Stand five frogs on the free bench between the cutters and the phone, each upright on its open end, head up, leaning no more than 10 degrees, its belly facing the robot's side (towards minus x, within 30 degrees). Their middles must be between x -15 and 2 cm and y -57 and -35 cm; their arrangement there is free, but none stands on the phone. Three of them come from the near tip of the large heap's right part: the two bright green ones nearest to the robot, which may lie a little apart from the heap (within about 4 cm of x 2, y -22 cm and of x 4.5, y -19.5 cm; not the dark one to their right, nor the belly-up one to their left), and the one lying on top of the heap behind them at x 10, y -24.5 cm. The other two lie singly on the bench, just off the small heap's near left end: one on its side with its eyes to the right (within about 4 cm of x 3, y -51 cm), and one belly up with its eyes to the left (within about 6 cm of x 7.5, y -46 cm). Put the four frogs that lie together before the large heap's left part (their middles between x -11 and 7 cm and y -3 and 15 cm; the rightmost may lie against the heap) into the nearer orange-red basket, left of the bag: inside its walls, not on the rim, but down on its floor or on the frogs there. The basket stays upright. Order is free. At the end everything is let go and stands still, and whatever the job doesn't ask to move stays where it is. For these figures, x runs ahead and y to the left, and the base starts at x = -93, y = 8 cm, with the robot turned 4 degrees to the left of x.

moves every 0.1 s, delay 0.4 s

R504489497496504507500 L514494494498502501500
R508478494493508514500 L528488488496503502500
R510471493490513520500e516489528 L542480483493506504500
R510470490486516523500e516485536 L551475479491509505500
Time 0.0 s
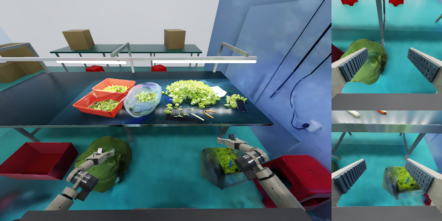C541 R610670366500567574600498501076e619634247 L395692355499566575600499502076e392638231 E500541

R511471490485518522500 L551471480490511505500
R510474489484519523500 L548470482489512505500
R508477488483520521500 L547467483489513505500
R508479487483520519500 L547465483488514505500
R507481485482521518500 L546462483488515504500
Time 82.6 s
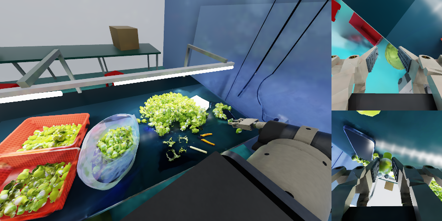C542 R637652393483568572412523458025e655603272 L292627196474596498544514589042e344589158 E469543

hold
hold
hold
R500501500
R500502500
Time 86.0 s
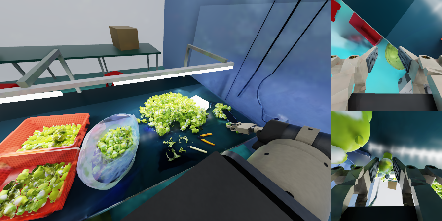C542 R637661393481567572410518460034e651607271 L292627196474596498544514589042e344589158 E469543

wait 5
R502486491500500500521
R504471483500500500521
R497461484496500500514
R488456487492501501500
R466473492486502502500
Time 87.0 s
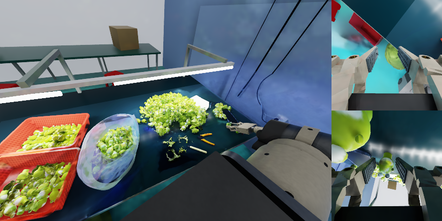C542 R637660392481567572410518460045e652606271 L292627196474596498544514589042e344589158 E469543

R447491494480502502500
R446496497481501501500
R452498499482500500500e504479569
R461499499485501500500e498480561
R468497501488501499500
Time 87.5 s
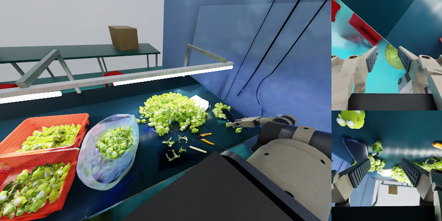C542 R628644384481579559408507461062e659595277 L292627196474596498544514589042e344589158 E469543

R476499500490500499500
R483498502494501499500
R484498500495501499500
R483498500495501499500
R477499500493501498500
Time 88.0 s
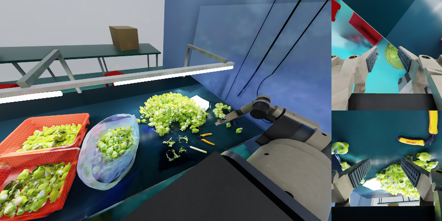C542 R604644382482593531408495462062e659584310 L292627195474596498544514589042e345589158 E469543

R472500499492501498500
R462498500491501497500
R455499498490502495500
R447499499491502494500
R444501498491502494500
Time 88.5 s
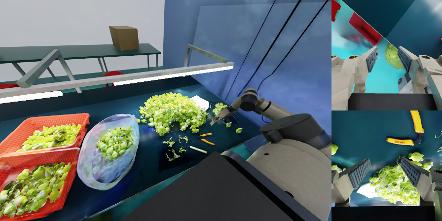C542 R595644381486597520406494465062e650587324 L292627196474596498544514589042e345589158 E469543

R454511498494502495500e443514522
R467521498496501496500e457517508
R483522497497500498500
R495519499
R500510499
